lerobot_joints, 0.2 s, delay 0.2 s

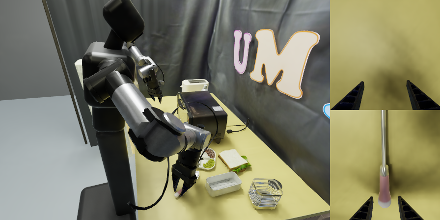R joints -36 -68 59 -101 -66 82 -78, 203 -374 20, -25 -15 -96, 51 -86 0, 35. L joints -53 91 -77 -133 47 64 -18, 288 345 117, 28 20 -94, 57 -82 0, 60. Camera 14 -826 728, 24 83 -50, 96 -28 -1
{"right_j1.pos": -36.3, "right_j2.pos": -67.6, "right_j3.pos": 59.2, "right_j4.pos": -100.6, "right_j5.pos": -66.1, "right_j6.pos": 82.5, "right_j7.pos": -77.9, "right_grip.pos": 34, "left_j1.pos": -52.9, "left_j2.pos": 90.9, "left_j3.pos": -77.4, "left_j4.pos": -132.7, "left_j5.pos": 47.2, "left_j6.pos": 64.1, "left_j7.pos": -18.5, "left_grip.pos": 58}

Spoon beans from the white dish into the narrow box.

{"right_j1.pos": -19.9, "right_j2.pos": -82.2, "right_j3.pos": 52.1, "right_j4.pos": -115.9, "right_j5.pos": -60.2, "right_j6.pos": 59.8, "right_j7.pos": -75.4, "right_grip.pos": 35, "left_j1.pos": -52.9, "left_j2.pos": 90.9, "left_j3.pos": -77.4, "left_j4.pos": -132.7, "left_j5.pos": 47.2, "left_j6.pos": 64.1, "left_j7.pos": -18.5, "left_grip.pos": 58}
